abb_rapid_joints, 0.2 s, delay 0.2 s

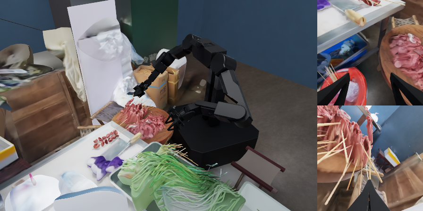R joints -25 49 66 -54 -13 -10 -56, 445 -346 61, 72 70 -4, 51 -49 71, 0. L joints 27 -63 -66 125 62 49 -17, 391 265 190, 80 -15 -58, -19 -98 -1, 67. Camera 843 1303 1116, -29 -77 -56, -94 35 0
T_ROB_R: MoveAbsJ [-24.7,48.6,66.0,-54.1,-13.2,-10.1,-55.7], vmax, fine, tool0;
T_ROB_R: g_MoveTo 0.0;
T_ROB_L: MoveAbsJ [26.8,-63.4,-65.7,125.2,62.5,48.8,-17.3], vmax, fine, tool0;
T_ROB_L: g_MoveTo 67.3;

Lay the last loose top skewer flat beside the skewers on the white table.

T_ROB_R: MoveAbsJ [-27.9,53.1,65.6,-55.8,-13.4,-5.5,-57.4], vmax, fine, tool0;
T_ROB_L: g_MoveTo 68.2;
